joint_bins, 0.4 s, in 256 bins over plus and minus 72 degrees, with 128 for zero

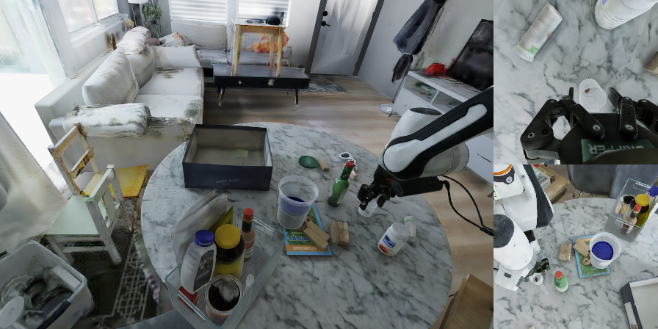R joints -24 18 -3 -136 3 155 -4, 451 -229 43, -1 0 -100, 43 90 0, 66. Camera 339 478 607, 57 -55 -61, -65 -75 8

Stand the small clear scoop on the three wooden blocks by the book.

129 128 127 128 127 128 129 75
